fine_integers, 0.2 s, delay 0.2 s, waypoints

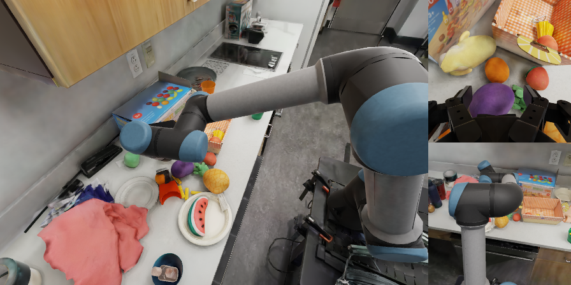R 638 112 104, 2 -52 -85, -90 -38 21, 71. Camera 342 486 685, 26 -62 -74, -92 -39 0
63799,11201,10412,22572,-14019,4169,7075

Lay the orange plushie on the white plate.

64370,10150,9162,22246,-13897,4359,7091
